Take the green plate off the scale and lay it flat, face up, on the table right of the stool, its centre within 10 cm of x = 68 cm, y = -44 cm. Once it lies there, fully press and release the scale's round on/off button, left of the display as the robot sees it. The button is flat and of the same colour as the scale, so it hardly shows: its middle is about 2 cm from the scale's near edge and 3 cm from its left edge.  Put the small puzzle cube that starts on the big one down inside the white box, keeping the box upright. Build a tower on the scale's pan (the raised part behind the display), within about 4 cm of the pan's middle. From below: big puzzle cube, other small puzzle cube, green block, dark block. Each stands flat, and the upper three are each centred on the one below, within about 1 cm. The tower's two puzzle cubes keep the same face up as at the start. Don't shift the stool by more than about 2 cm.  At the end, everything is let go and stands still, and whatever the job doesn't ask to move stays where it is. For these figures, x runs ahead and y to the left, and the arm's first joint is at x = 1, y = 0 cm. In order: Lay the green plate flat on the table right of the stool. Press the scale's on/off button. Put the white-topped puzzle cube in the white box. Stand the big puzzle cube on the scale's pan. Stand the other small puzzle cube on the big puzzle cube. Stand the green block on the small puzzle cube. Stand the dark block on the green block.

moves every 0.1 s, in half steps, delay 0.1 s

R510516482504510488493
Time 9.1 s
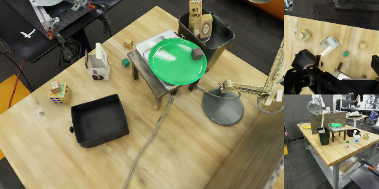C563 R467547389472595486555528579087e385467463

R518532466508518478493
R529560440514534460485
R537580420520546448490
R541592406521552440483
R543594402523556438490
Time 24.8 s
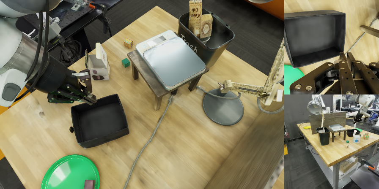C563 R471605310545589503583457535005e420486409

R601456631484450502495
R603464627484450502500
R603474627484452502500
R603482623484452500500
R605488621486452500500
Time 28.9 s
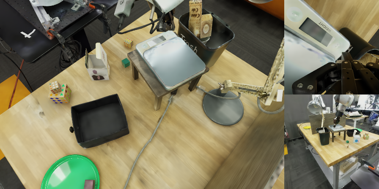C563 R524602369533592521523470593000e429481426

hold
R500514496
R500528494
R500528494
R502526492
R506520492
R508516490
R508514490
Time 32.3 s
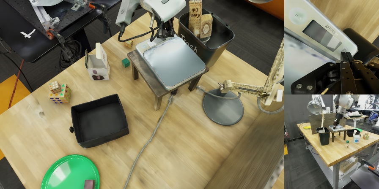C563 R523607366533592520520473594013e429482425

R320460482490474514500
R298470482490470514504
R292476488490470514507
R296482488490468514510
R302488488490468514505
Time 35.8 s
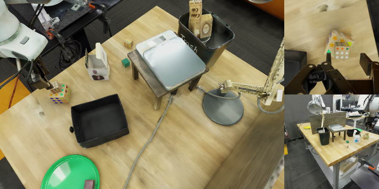C563 R422623329500600501458500591054e409478414

hold
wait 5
R504520494
R508538488
R506552490
R504562490
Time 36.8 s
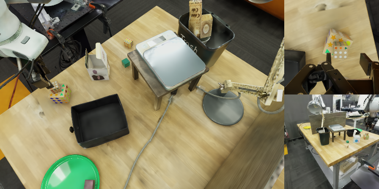C563 R423625330500600502458499591054e410479413

R504554488
R504542486
R506528484
R506518482
R504512482
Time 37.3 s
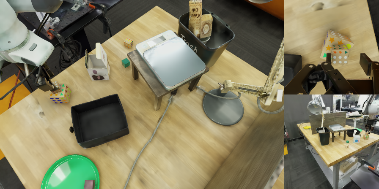C563 R423630331500600501460499591054e411481411

R502508484
R502506488
R502504494
R502502498498500502460
R500500500500500502460
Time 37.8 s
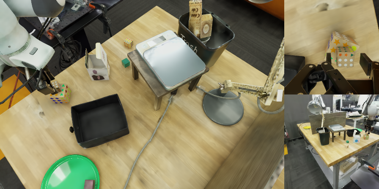C563 R423631328500600500459500591050e412482409

R500498502500500502460
R500498504500500500460
R500498504500500500470
R500498504500500500471
R500498504500500500471
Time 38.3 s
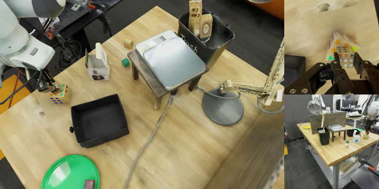C563 R423631328500600500459500591029e412482409

R500498504
R500498504
R500498504
R500498504
R500498504
R500498504
R500498504
R500498504
R500498504
R500498504
R500498504
R500498504
R500498504
hold
hold
hold
hold
R498498496
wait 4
R500476500
R500452502
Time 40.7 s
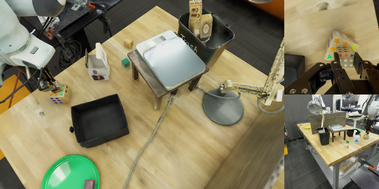C563 R423630329500600500458500591029e411481411

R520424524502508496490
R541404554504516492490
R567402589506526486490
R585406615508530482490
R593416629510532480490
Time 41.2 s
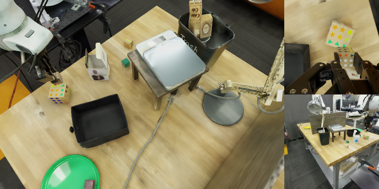C563 R431617335505600499468502595029e406475421

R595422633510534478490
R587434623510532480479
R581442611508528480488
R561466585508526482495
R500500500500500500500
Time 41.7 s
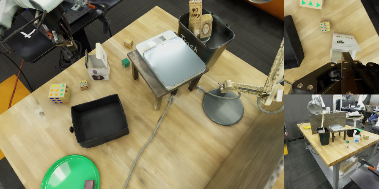C563 R447605354516599500485502599000e399469436

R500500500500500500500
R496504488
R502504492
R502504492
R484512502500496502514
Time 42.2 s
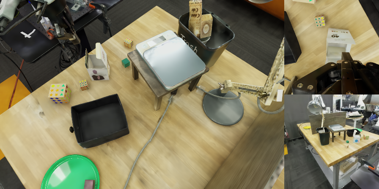C563 R447605355516599500486502599002e397468438

R466522510500494502508
R448542488502484506530
R434556463502474508521
R455562414500472510540
R483568374500474510532
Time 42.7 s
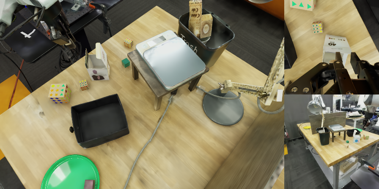C563 R439610353513599502476501597036e401470433

R509594376502480508522
R523624394504486506513
R523638430504490504500
R522640456504494502500
R518614472
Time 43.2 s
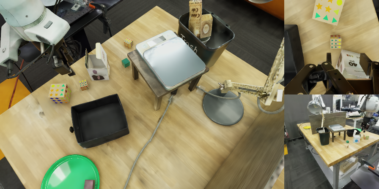C563 R440628341508600503469500595054e412478418

R516584478
R514550478
R512526478
R510512480
R510508482
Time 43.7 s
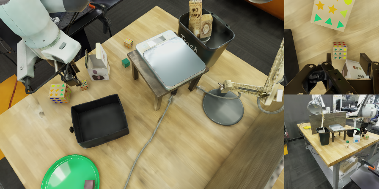C563 R441636340507600504469499595054e417483410

R508510486
R506510490
R504512494
R502508498
R502504500
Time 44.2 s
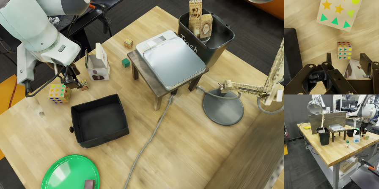C563 R442637338509600503468500595054e417484409

hold
hold
R500496502
R500496504
R500496504
R500496504
R500496504
R500496504
R500496504
R500496502
R500496502
R500496502
R500496502
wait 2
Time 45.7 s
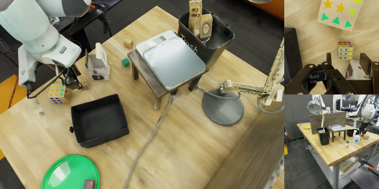C563 R442637338510599504468499595054e417485408

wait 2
R496500502
R498518504
R500536508
R500548510
R500560506
R498552498
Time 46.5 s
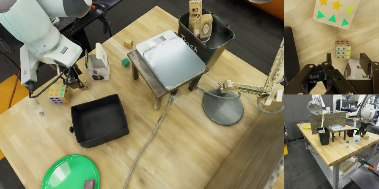C563 R443640340510599506469498595054e418486407

R496540494
R498526488
R500518486
R502514484494498500500
R502514484494498500500
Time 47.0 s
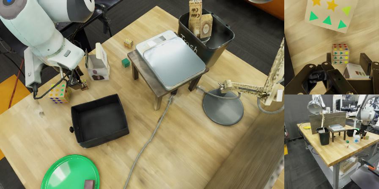C563 R443643341509599505469498595054e419487406

R500514488
R500514492
R500510494500500500460
R502504494500500500460
R502500496500500500460
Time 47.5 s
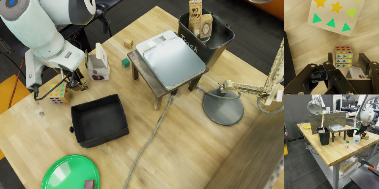C563 R442645339509600504468500595034e419488404

R502498498500500500461
R502498500500500500470
R500498502500500500470
R500498502500500500470
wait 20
R494472502
R490446502
R480406502
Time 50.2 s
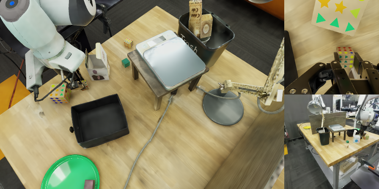C563 R443642338510599502468501595029e417486407

R472374504
R466354510
R466344518
R466346536504504500490
R468352550504508500490
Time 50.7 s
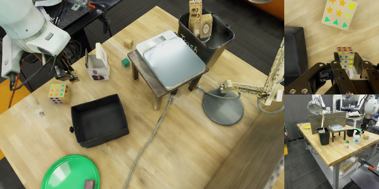C563 R439620337511599502467501594029e409477419

R493372586504520494490
R517392616504530490490
R551438620506530490490
R577474611504528492490
R571506579504524494490
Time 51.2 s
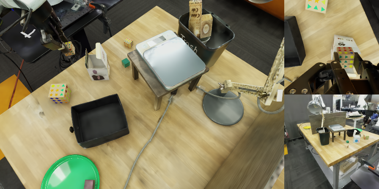C563 R445602354518598503481500598029e397468437

R558526545502522494490
R530526518502516496490
R512518500500512498490
R504512490500508500490
R504508488500506502490
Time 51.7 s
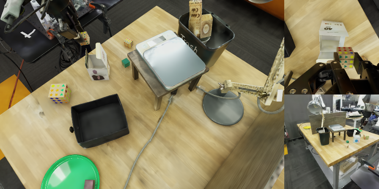C563 R450604360521598503487500599029e396468440

R504508488500506502490
R504508488500506502490
R504506488
R504504490
R504502490
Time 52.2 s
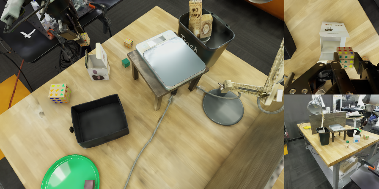C563 R450605359520598503489499599029e397468440

R504500492
R502498494
R500498496
hold
hold
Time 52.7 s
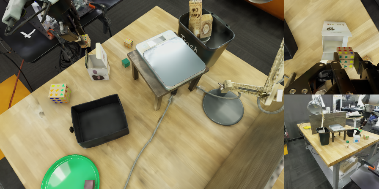C563 R451605358520598502490500599029e397468439

hold
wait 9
R504514502
R508530500498502500490
R514552498
R520572494
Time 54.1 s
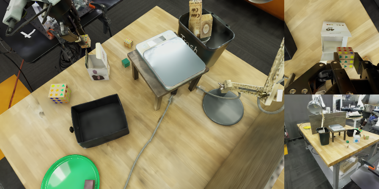C563 R452608359520598503490499600029e400469436

R522582494
R522586490
R520578484
R520572476
R518566470
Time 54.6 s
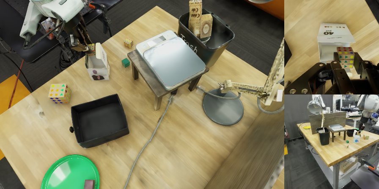C563 R454620359520598503491498600029e408472429

R518564468
R514564474
R512566480
R508564486
R506560488
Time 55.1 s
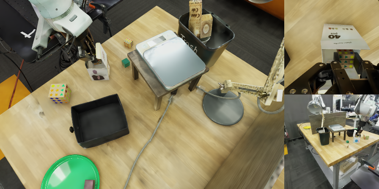C563 R457630358520598503490499600029e415476422

R504544488
R502528486
R500516486
R500508488
R498506488
